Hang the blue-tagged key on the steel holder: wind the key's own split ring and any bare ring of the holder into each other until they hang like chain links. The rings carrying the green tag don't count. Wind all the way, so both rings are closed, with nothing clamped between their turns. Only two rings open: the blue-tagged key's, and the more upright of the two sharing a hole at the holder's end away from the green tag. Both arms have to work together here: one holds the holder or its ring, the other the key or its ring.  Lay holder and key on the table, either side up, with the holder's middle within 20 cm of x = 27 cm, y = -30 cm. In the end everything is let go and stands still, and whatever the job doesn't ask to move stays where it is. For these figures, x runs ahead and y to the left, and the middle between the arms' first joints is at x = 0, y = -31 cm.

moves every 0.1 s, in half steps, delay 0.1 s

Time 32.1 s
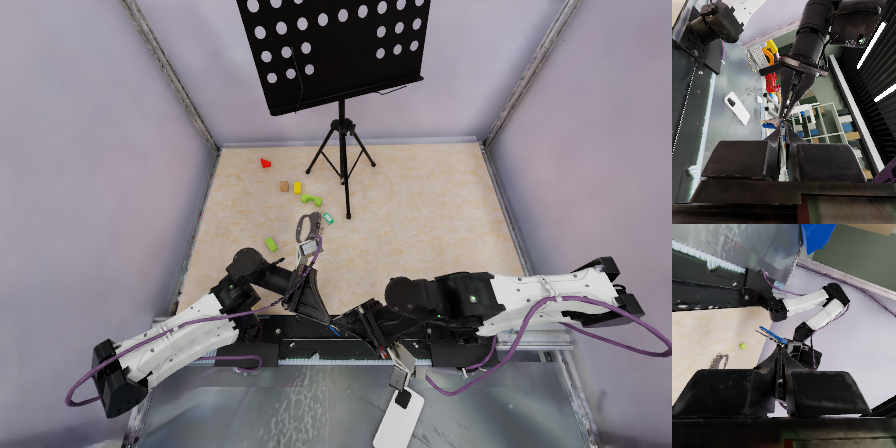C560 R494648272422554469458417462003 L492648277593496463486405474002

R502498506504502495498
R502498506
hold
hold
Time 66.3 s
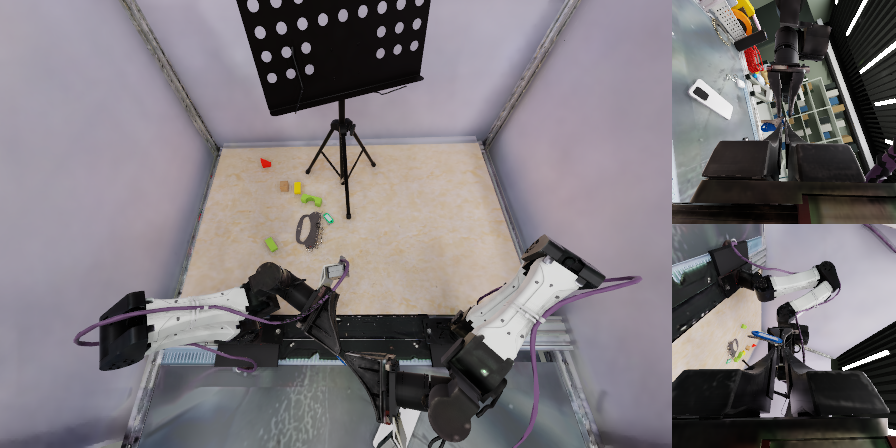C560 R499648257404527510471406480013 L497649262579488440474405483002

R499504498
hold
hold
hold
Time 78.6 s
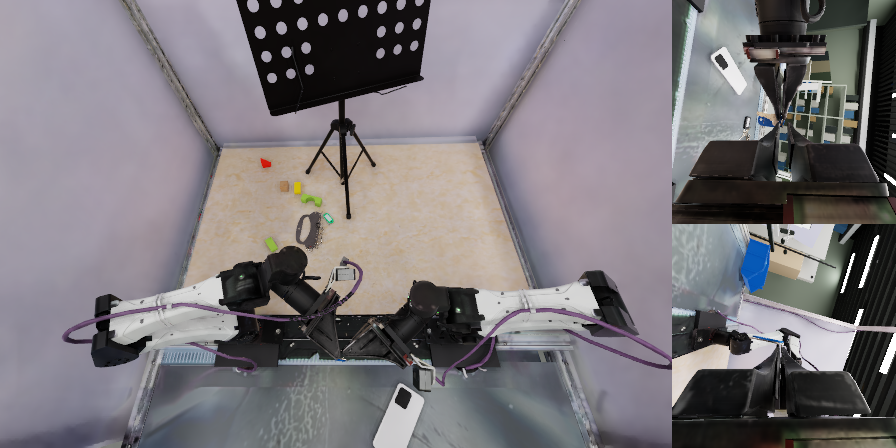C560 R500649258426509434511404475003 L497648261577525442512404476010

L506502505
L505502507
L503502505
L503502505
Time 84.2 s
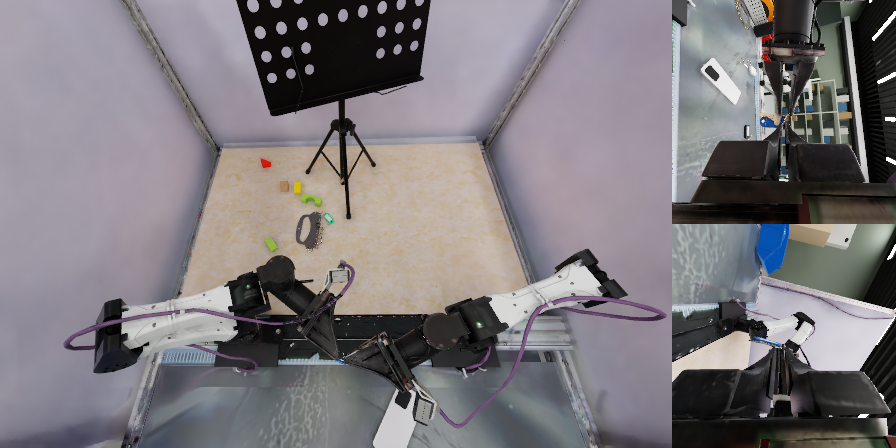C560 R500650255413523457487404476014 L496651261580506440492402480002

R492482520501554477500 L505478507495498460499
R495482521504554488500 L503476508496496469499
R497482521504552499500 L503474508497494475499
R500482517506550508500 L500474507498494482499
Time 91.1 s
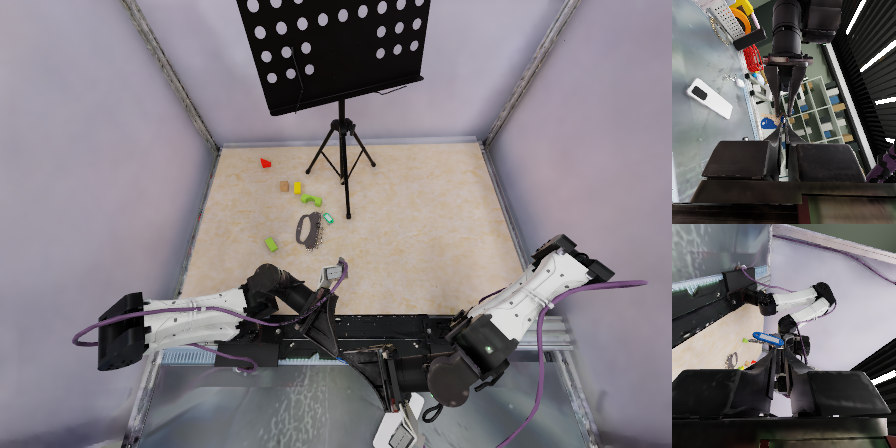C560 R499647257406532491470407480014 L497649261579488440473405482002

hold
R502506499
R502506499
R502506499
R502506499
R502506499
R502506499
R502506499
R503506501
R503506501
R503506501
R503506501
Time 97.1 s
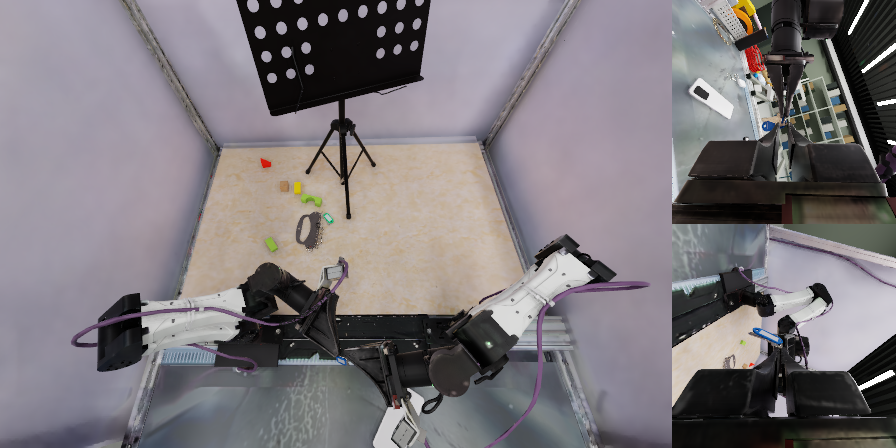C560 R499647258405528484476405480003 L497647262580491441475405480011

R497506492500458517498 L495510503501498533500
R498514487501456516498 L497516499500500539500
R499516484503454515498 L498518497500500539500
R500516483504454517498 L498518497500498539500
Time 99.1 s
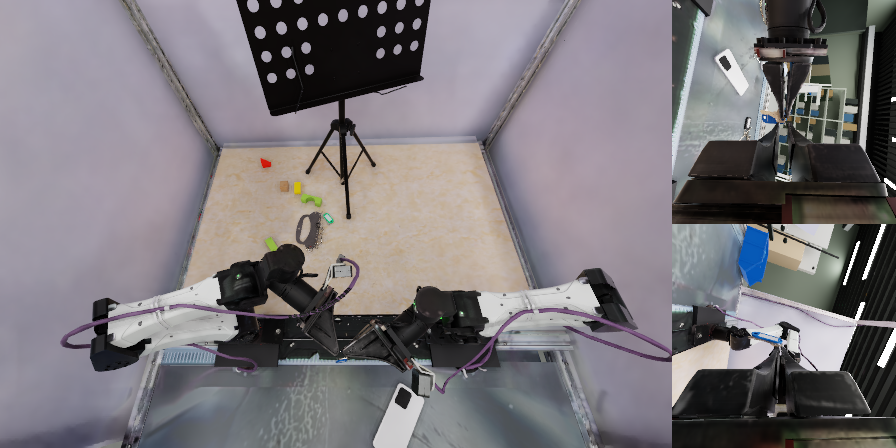C560 R500648258421508439511404475003 L496648262579525444513404476011

R497502502
hold
L502498499
L503498498
L504498495
L504498495
L505498497
L504496499
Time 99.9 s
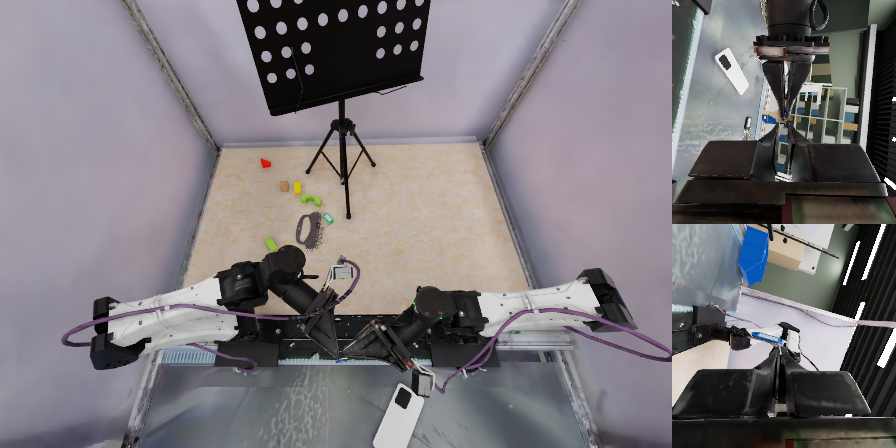C560 R500648258421508439511404475003 L496649262578526443514404475011

L503496501
L503496501
L503496501
L503496501
L503496501
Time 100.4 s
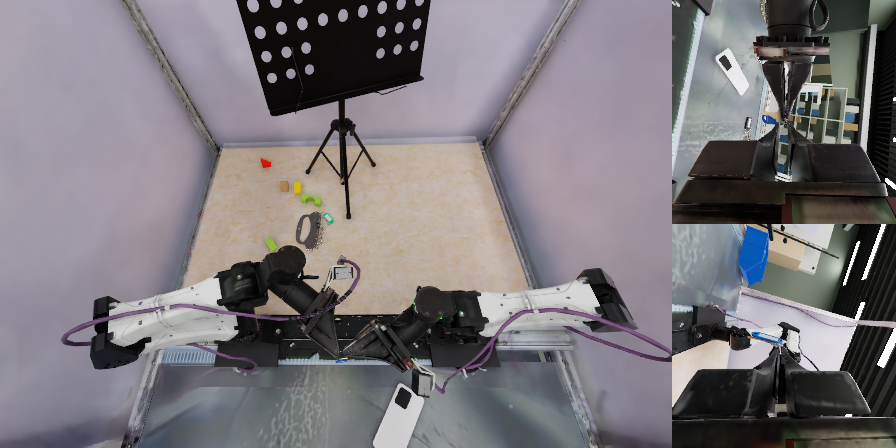C560 R500648258421508439511404475003 L496649262579526444513404475011

hold
hold
hold
hold
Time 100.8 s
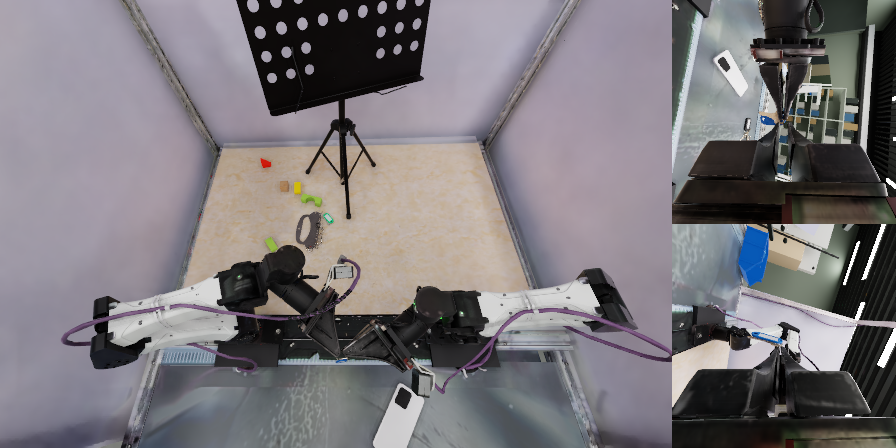C560 R500648258421508439511404475003 L497648262579525444512404475011

hold
hold
L500504500498500501495
L500502500498500501495
L500504500498500501493
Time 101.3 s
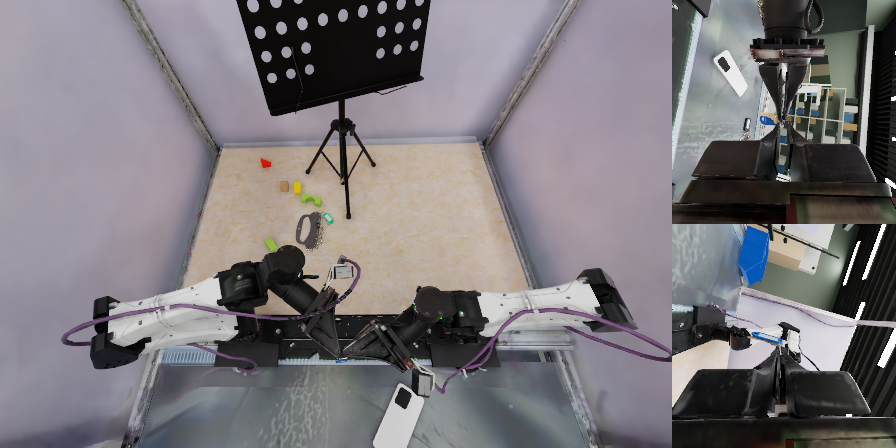C560 R500648258421507439511404474003 L497648262579525444513404476004

hold
hold
hold
hold
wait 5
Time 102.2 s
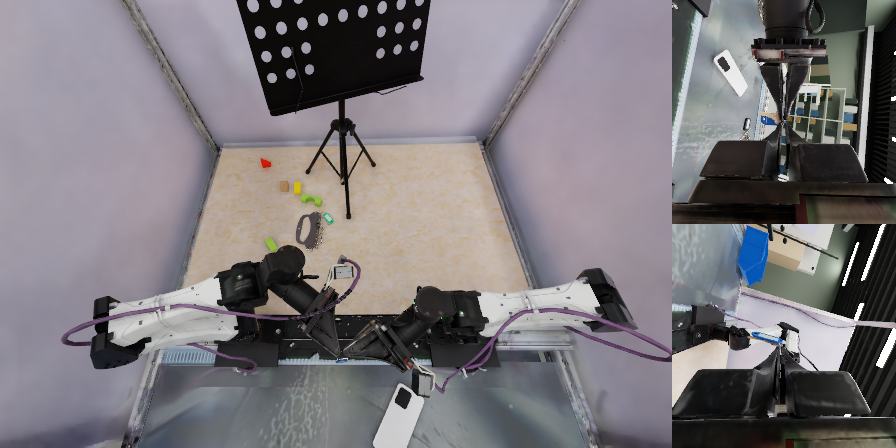C560 R500648258422508438511404474003 L497648262579524444513404476003

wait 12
R500498500498500501508
hold
hold
hold
hold
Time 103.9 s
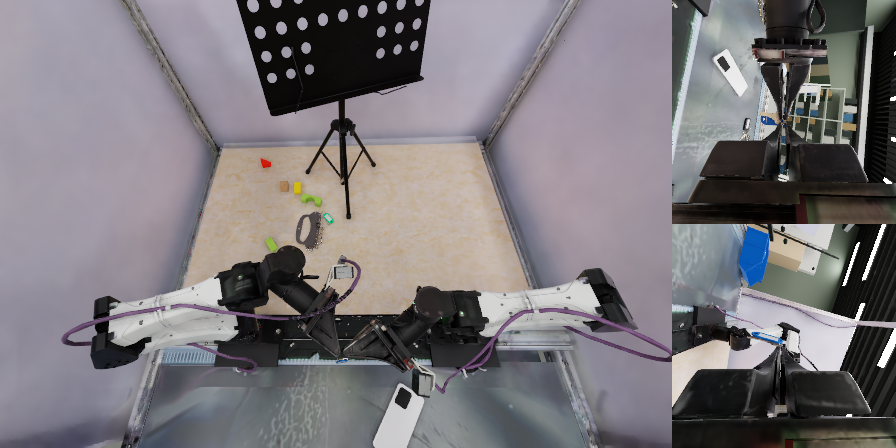C560 R500648258422508438510404475003 L497648262579524444513404476003

hold
hold
hold
hold
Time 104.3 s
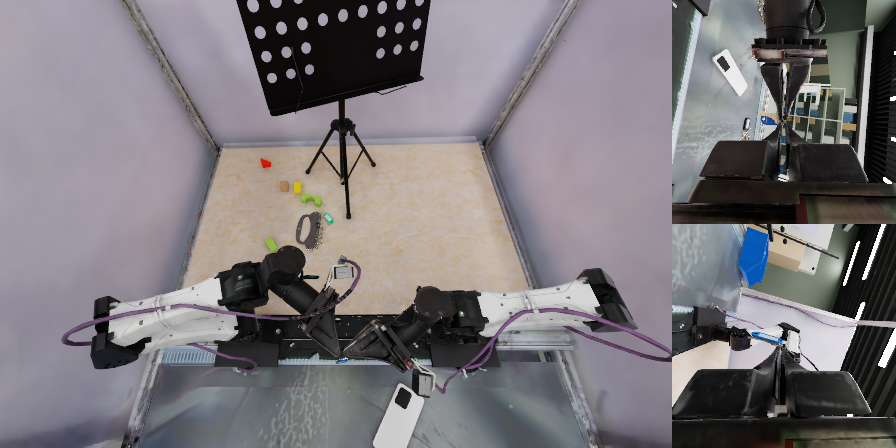C560 R500648258422508438510404475003 L497648262579524443513404476003

R501500502501500502490 L500500500500500500514
L500500500500500500507
L500500500500500500505
R502504496
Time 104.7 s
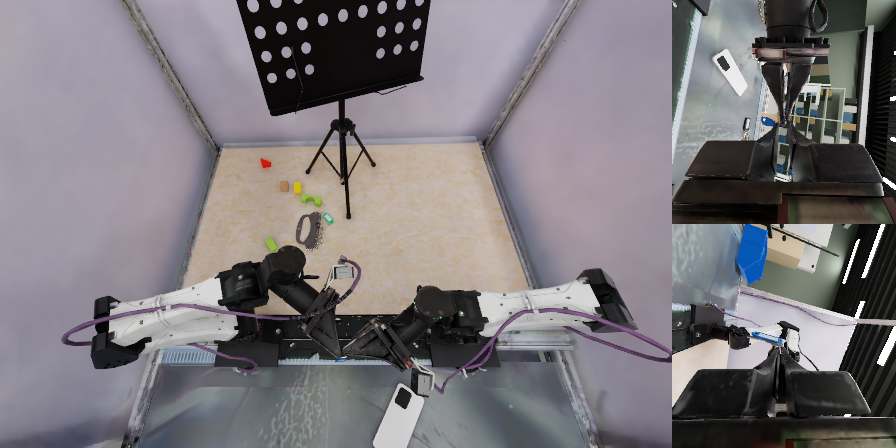C560 R499647259421506440511404475003 L497648262579524443513404476009

R505506494
R503506493
R504506495
R502510496
R504506495
R502508496
R502508496 L502500499
R502508496
R502506496
R502506496
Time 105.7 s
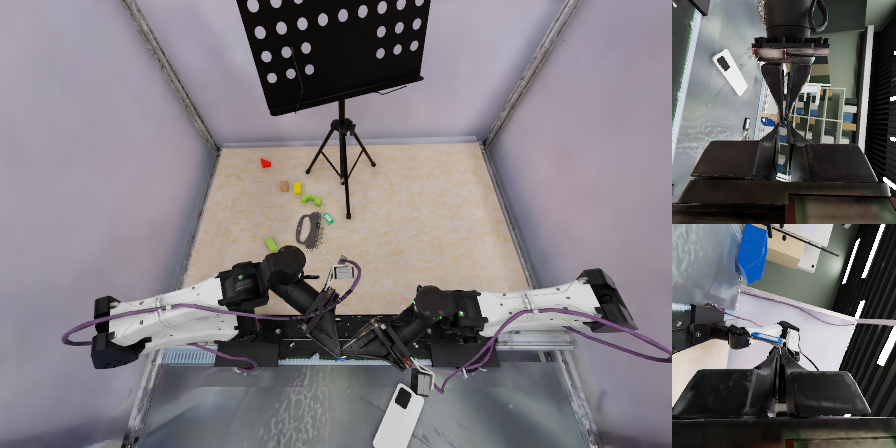C560 R499648258421507439511404475003 L497648262579524443513404476009

R501504497
hold
hold
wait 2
L502502499500500500491
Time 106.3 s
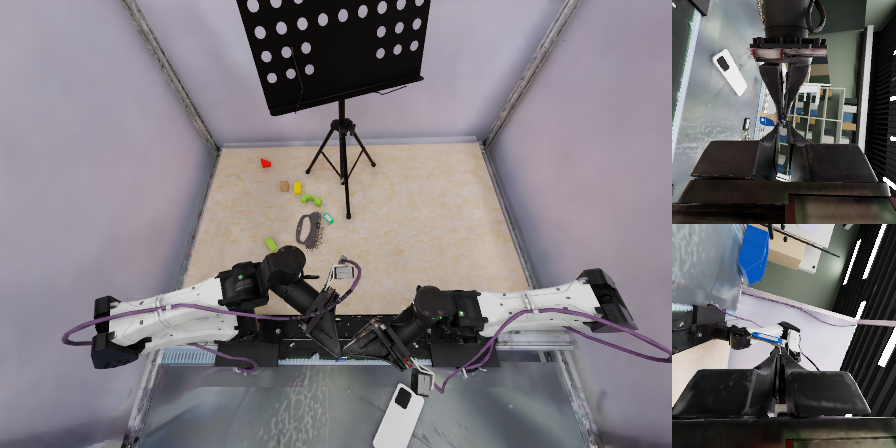C560 R499648258421508439510404475003 L497648262579524443512404476009

L500502500500500500491
hold
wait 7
R499502503500500500514
R499502503500502500510
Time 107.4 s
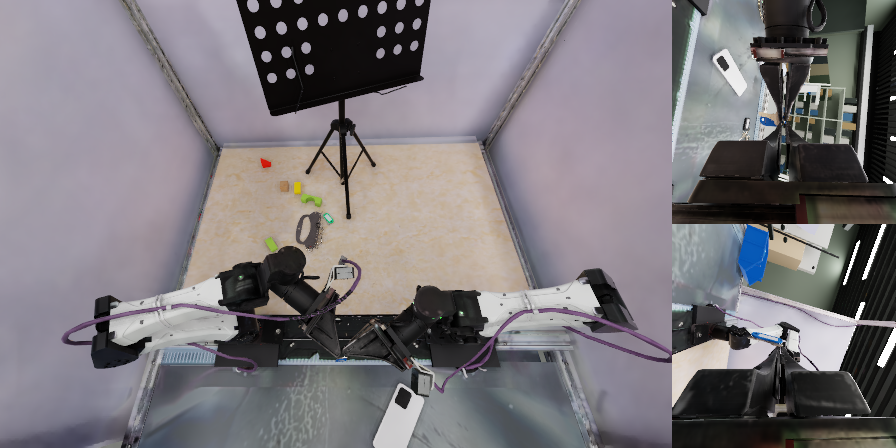C560 R499648258421508439511404474004 L497648261579524443513404476003

R500500500500500500508
R500500500
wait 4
R501498497498506501500
R501498497498514504500
R499500498496520505500
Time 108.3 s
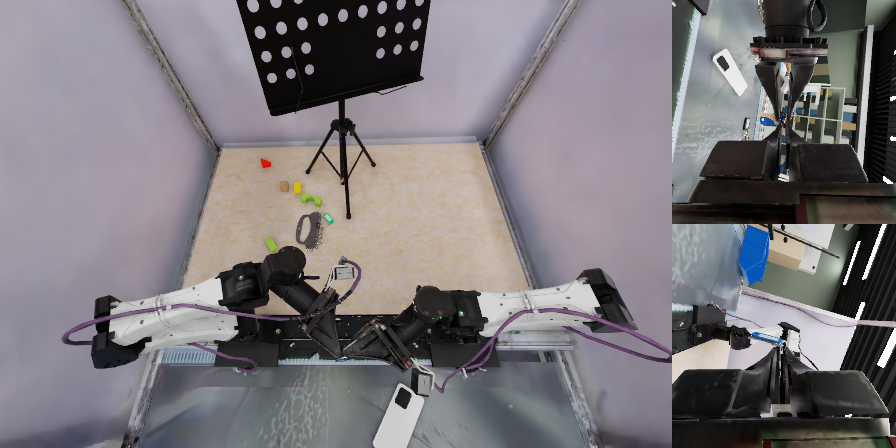C560 R499649258421508439510404474013 L497648261579524443513404476003

R497496499496524508500
R496494505495528506500
R494490509494530509500
R495488511495524506500
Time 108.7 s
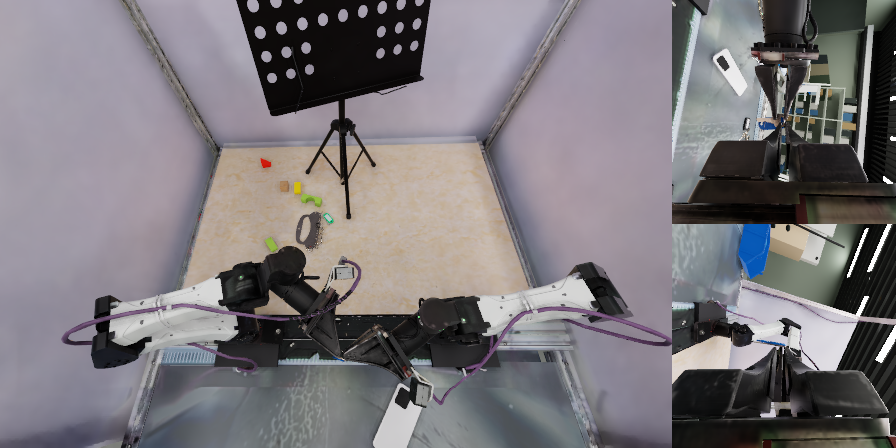C560 R500650257416507446510404473013 L497649261579524443513404476003

R495490513495518506500
R496490512495512503500
R497490509495508503500
R497490507497506502500
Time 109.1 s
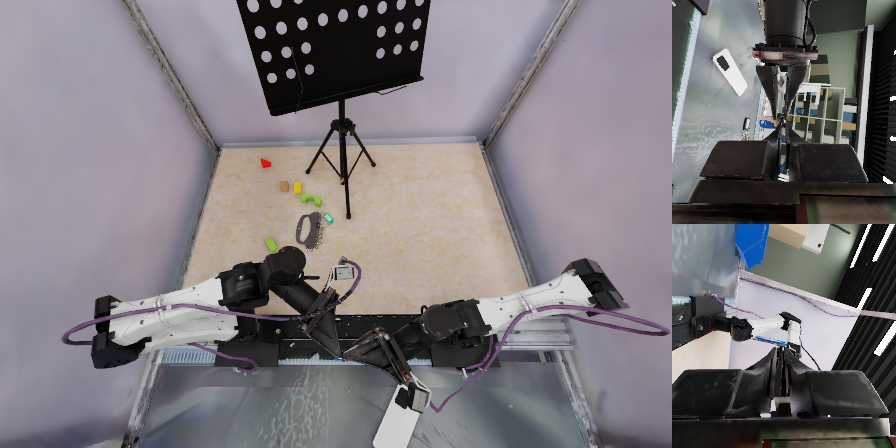C560 R499650257413505451510404473012 L497649261579524443513404476003

R497492507496506501500
R499492506497506502500
R499492506
R499494506
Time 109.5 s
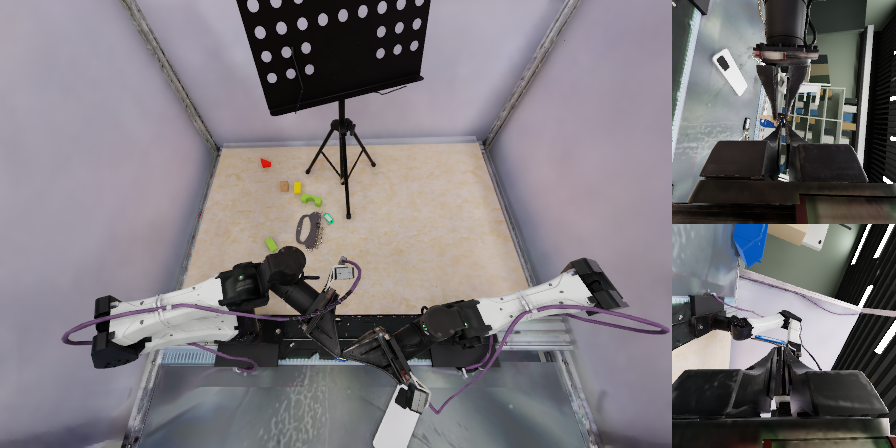C560 R499650258412504453509404474012 L497649261579524443513404476003

R499496503
R501496497
R501498494
R501498494
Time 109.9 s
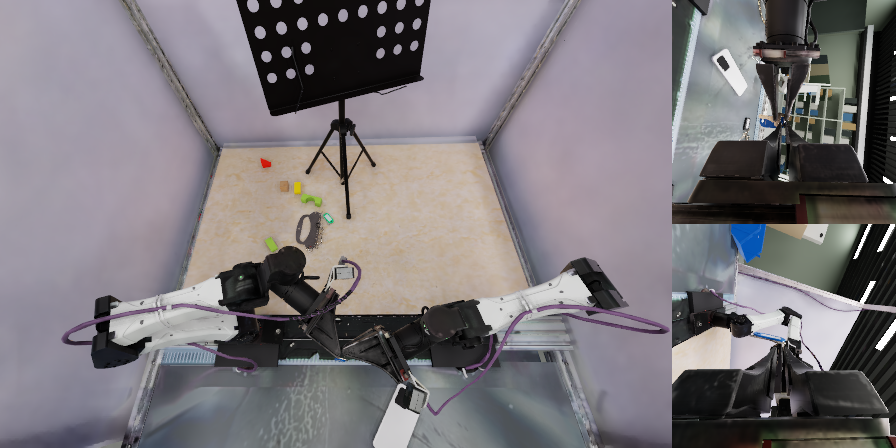C560 R499649259411503455509404474012 L497649261579524443513404476003

R501498494
R501498494
R502498496
hold
R502500496
hold
R501498494
R503498493
R502496492
R502496492
R501496497
R500496500
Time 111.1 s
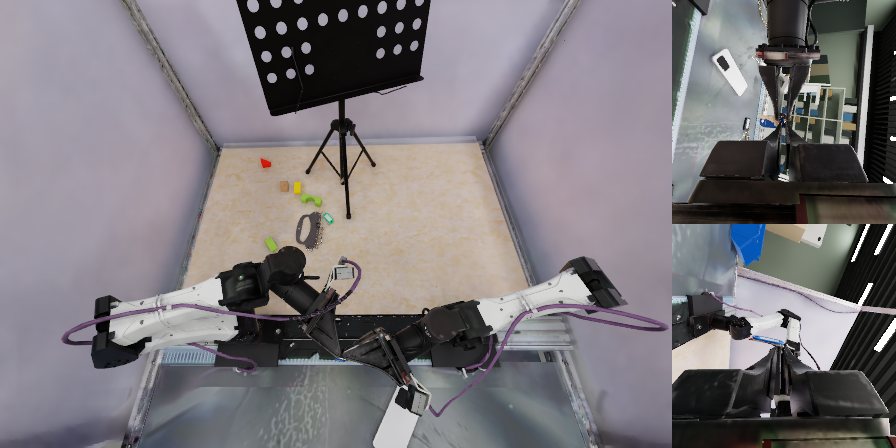C560 R499649257412503453510404474012 L497649261579524443513404476003

R498496504
R499496506
R499496506
R499498506
R498498504
R498500504
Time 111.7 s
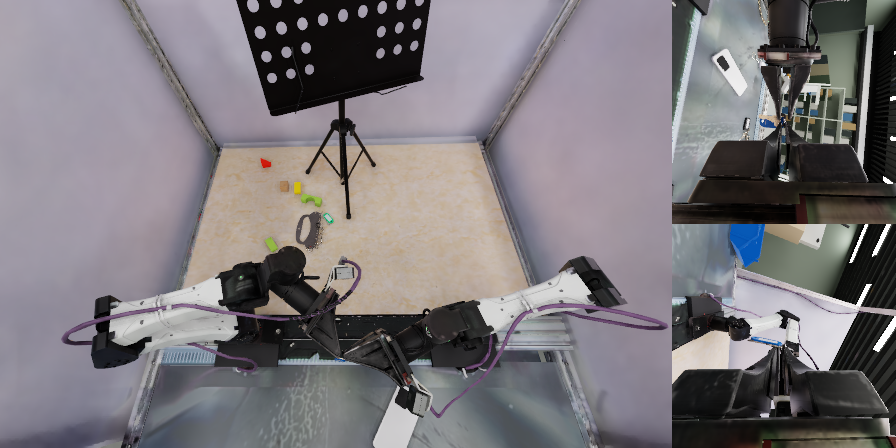C560 R499649256412503453511404475012 L497649261579524443513404476003

R498500504
hold
hold
R498496501
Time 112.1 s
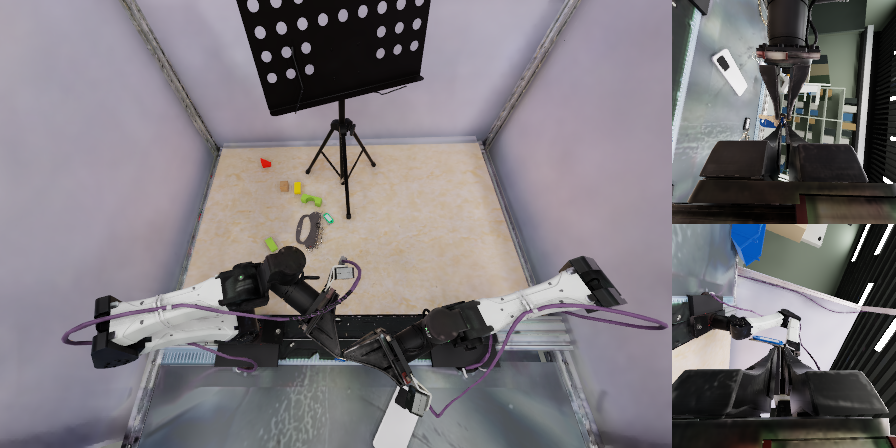C560 R499649257411504454510404474012 L497649261579524443513404476003

R498494501
R499494498
R499494498
R498494501
R497494502
R497494502
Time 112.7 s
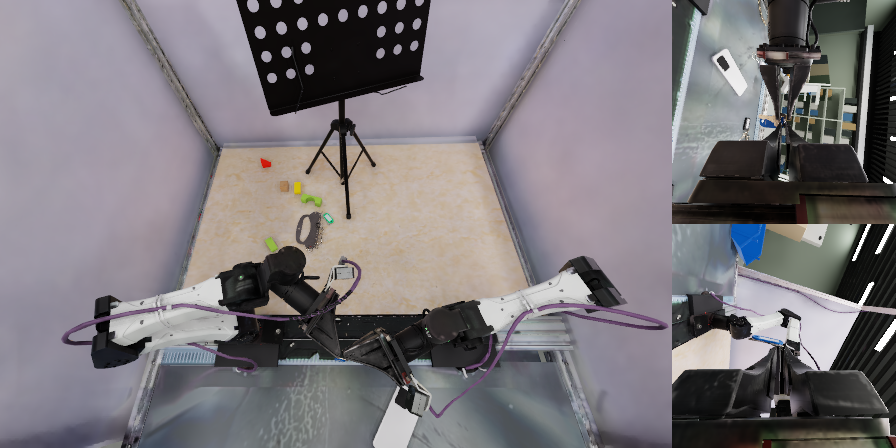C560 R499649257411503454510404474012 L497649261579524443513404476003

R495496503
R497496502
hold
hold
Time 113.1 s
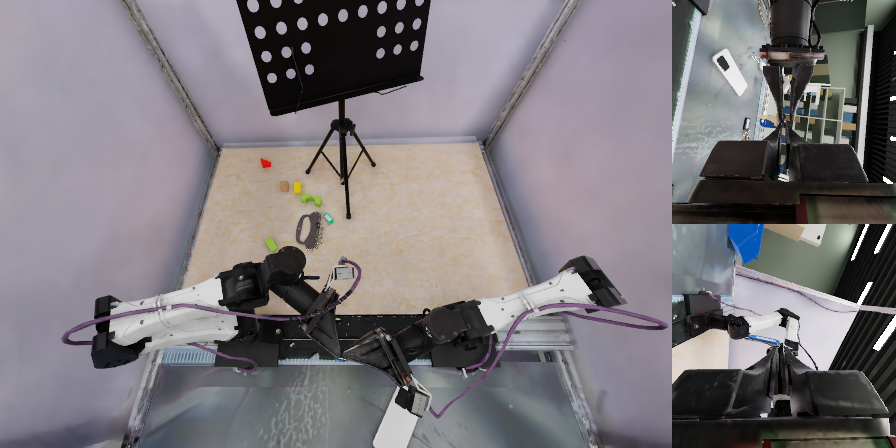C560 R499648257411503454510404474012 L497649261579524443513404476003

hold
R499500503500498500488
R499502503500498500488
R500498500498498501493
hold
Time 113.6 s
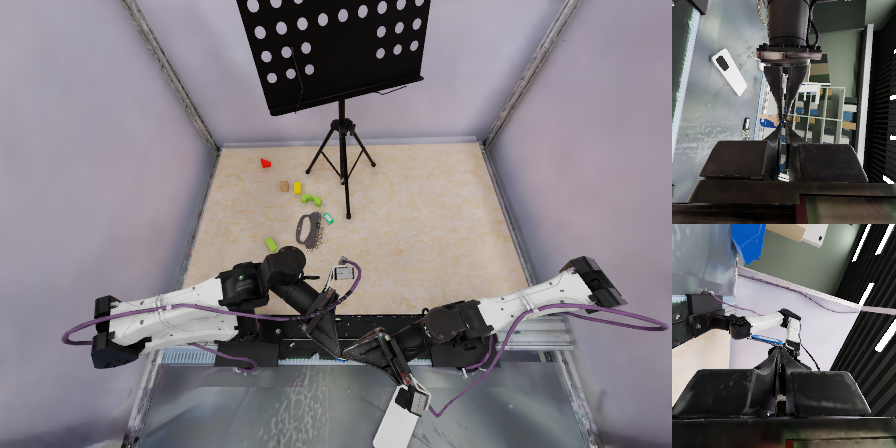C560 R499648257411504454509404474003 L497648261578524443512404476003

hold
R500496500
R500496500
R500496500
R500496500
R500496500
R500496500
R501496502
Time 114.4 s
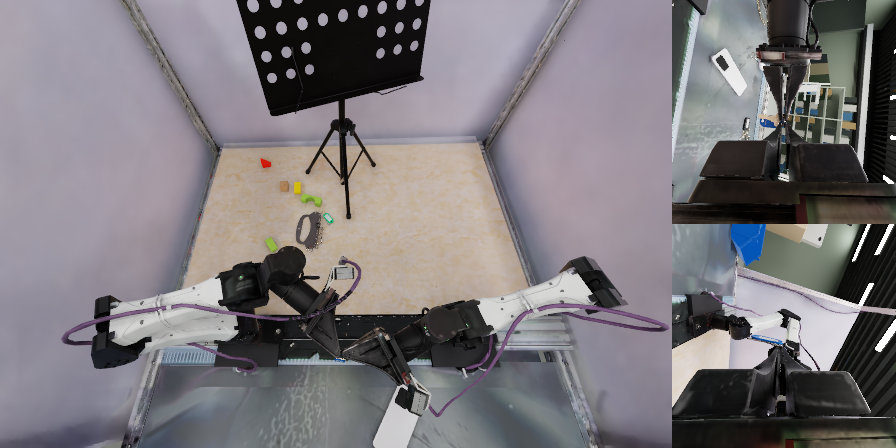C560 R499648257412504454510404474003 L497648261578524443512404476003

hold
hold
hold
hold
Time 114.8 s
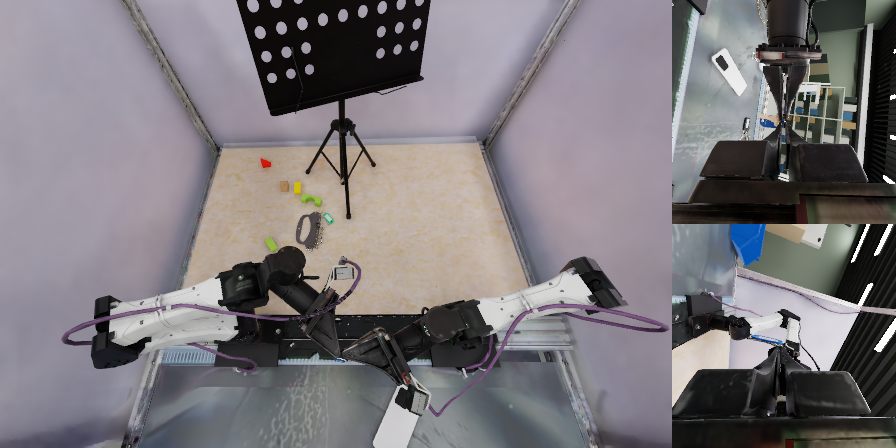C560 R499648257412503453510404474003 L497648261578524443512404476003

L503502501501498502514
L503502501501498502510
L501502502501498502508
R500510500
R500510500
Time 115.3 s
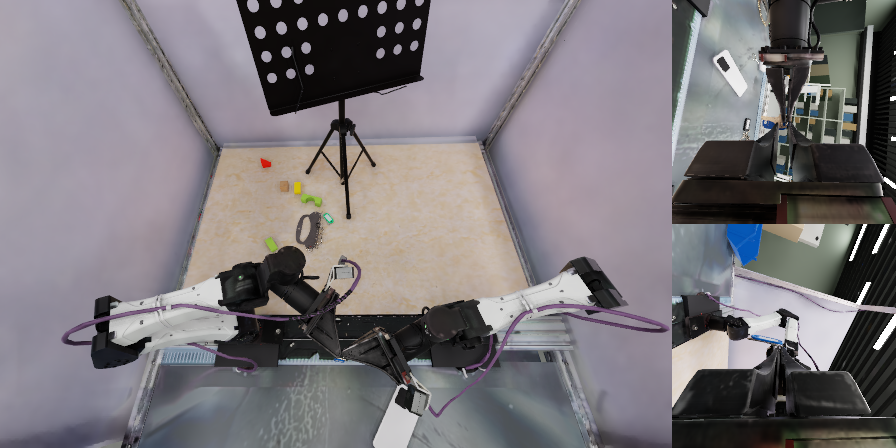C560 R499647257412502453511404475003 L497648262579524444512404476013

R500510500
R500510500
R500510500
R500510500 L491498504
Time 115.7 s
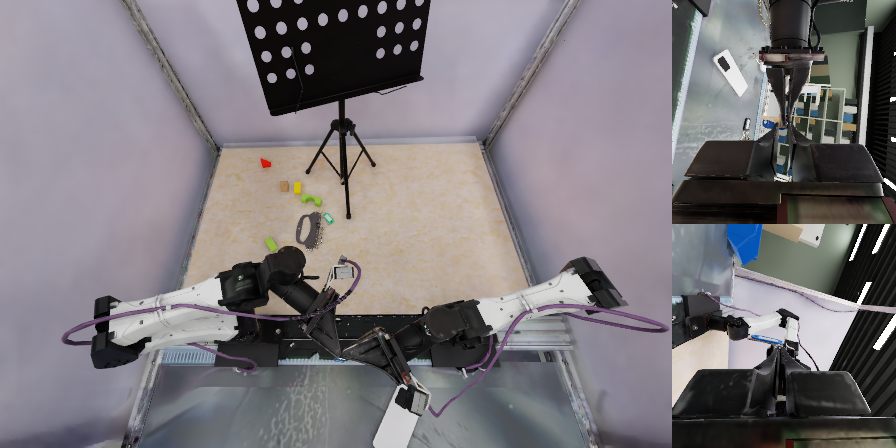C560 R499647257412502453511404475003 L497648262579525444513404476013

R500508500 L480494509
R500508500 L469490511
R500508500 L459486511
R501506497 L449486479
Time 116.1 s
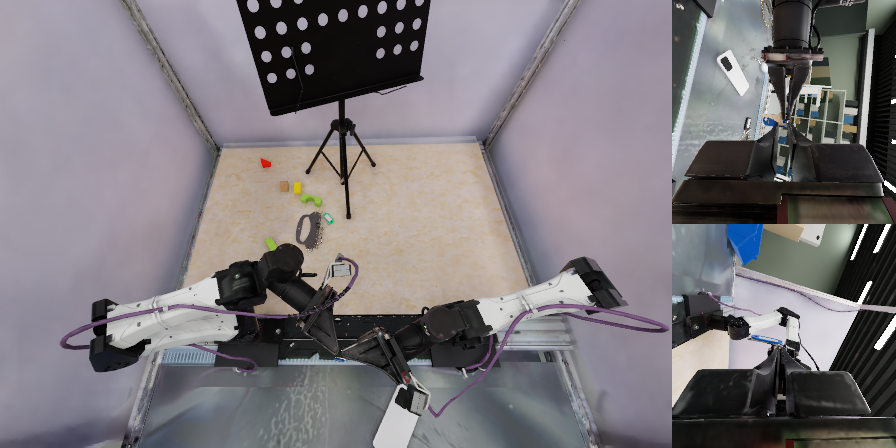C560 R498648257411502454510404475003 L495648263580526445514404476013

R501506497 L442486447498508497500
R502506499 L456492418498508497500
R500506500 L477504407496504501500
R500506500 L503522416492496510500
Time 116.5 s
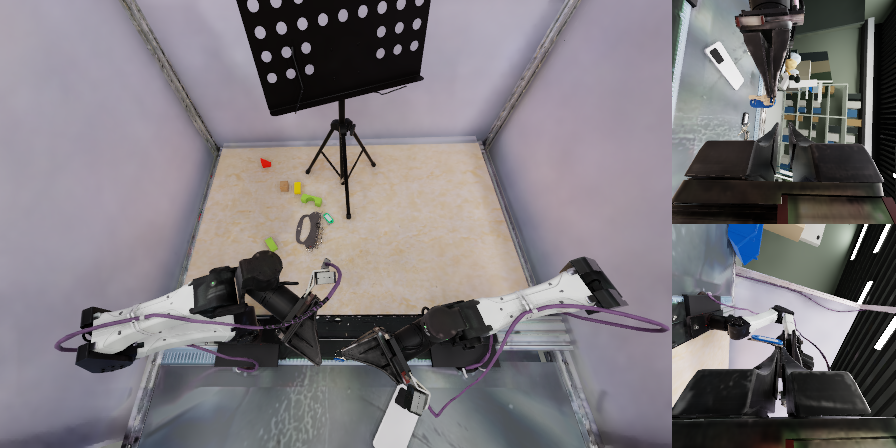C560 R498648257411503454510404475003 L485642252577522440505404472013

R500504500 L523528453492488513500
R500504500 L540524473494480509500
L548518484495480503500
L546518478494484502500
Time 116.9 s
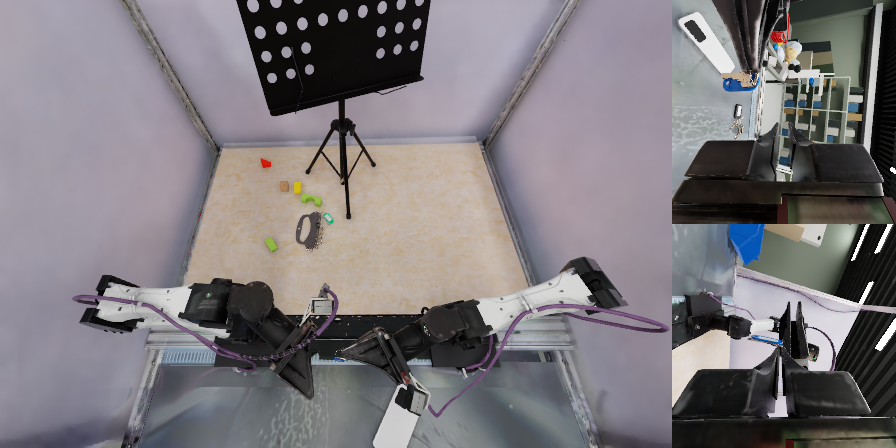C560 R498648257411503454510404475003 L485645244576525440509404473013

L535516483494490502500
L533510487494490499500
L526506489494492499500
L522506483495494496500
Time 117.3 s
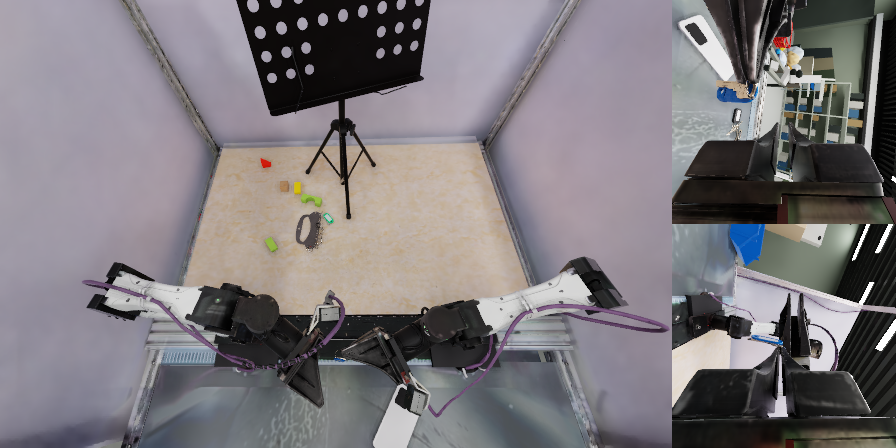C560 R499648257411503454509404475003 L489646241577526442512405473013

L521508481494496499500
L520506484493496497500
L520508484494496499500
L519508485494496499500
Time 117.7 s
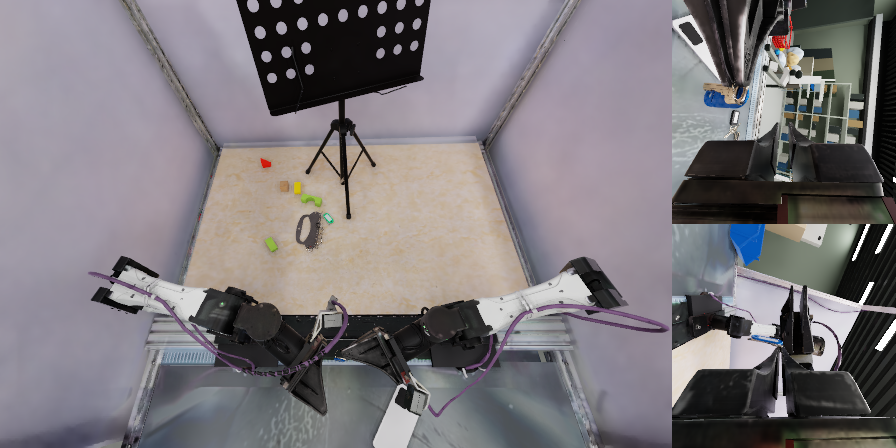C560 R499648257411503454510404475003 L491646238578526443512405473013

L515508487494496499500
L512506492493496497500
L511506498493496497500
L506504498493498497500
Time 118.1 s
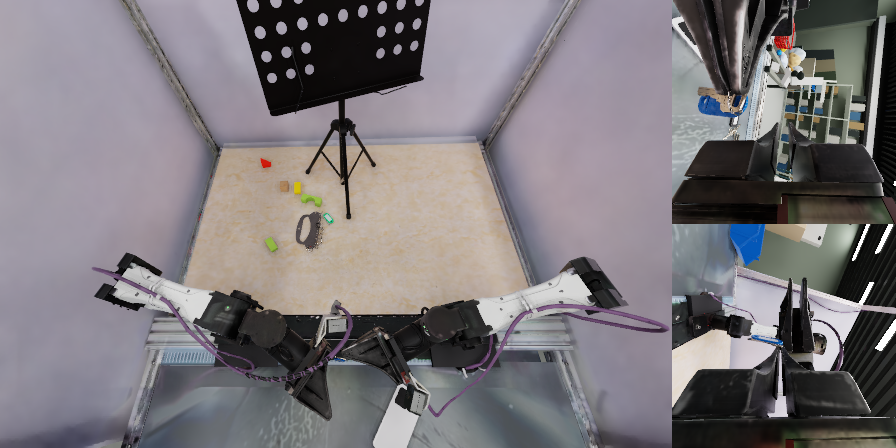C560 R499648257411503454510404475003 L493647237578527443513405472013

L505506497
L503506498
L503506498
hold
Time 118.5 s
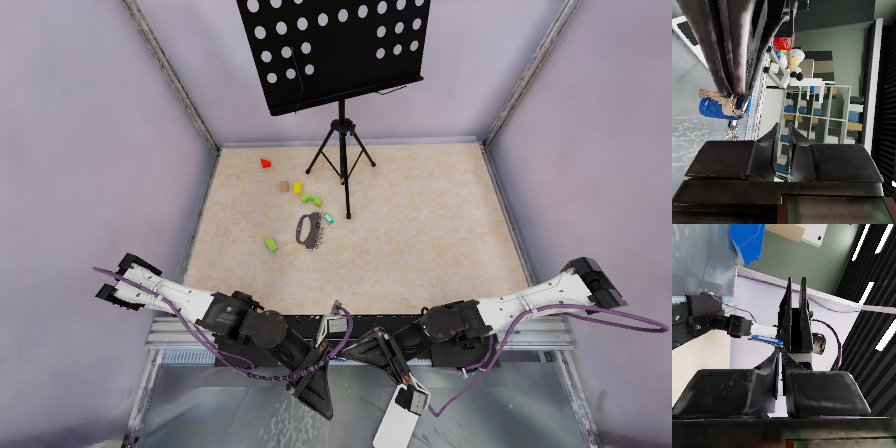C560 R499648257411503454510404475003 L493649237578527443514404474013

L502496499
L500494500
hold
hold
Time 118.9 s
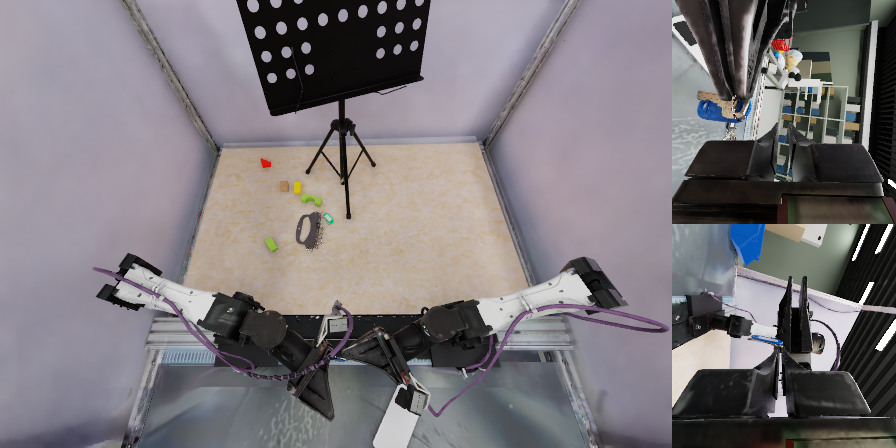C560 R499648257411503454510404475003 L494648236579525443513404475013

hold
L475492517502498503500
L453482534502494506500
L437474546503492508500
L433476561503490512500
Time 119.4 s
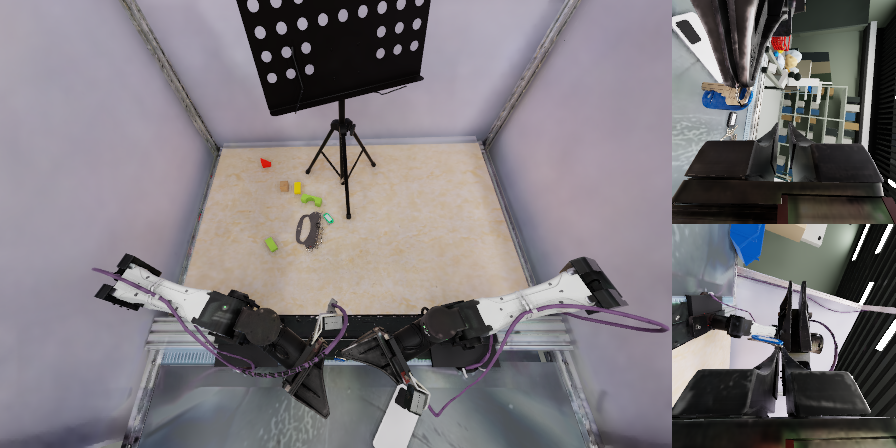C560 R499648257411503454510404475003 L489646240580524445513404476013

L434482567504490517500
L436494566505492521500
L439512566505492525500
L440526565505494528500
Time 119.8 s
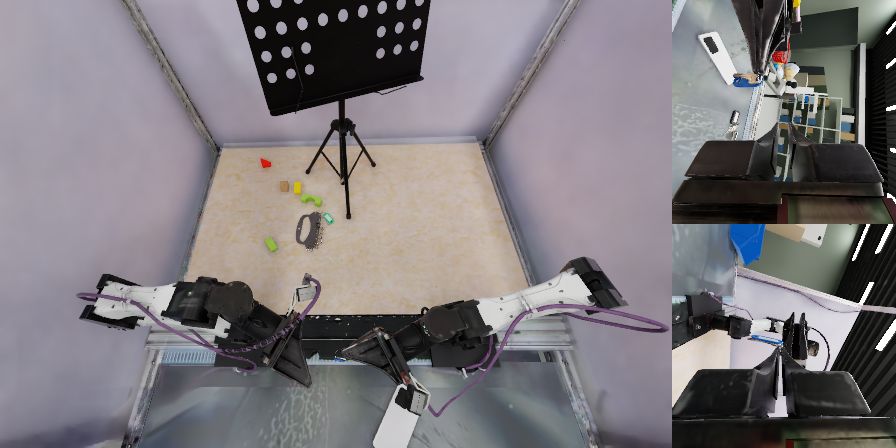C560 R499648257411503454510404475003 L483641251585525454517404478013

L443530561505496528500
L445534557502502528500
L447536546500508524500
L454538539497512524500
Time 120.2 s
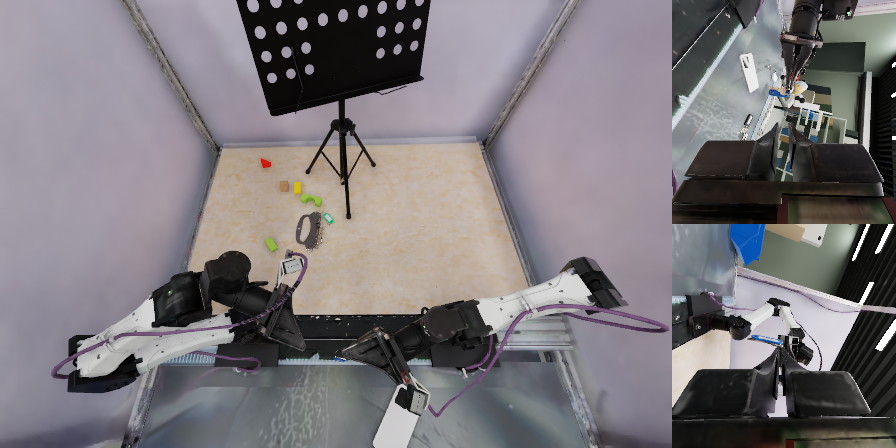C560 R499648257411503454509404475003 L479645267588537469532407479013

L458542534495512521500
L462536529497512514500
L466532528498510508500
L469532533500506507500
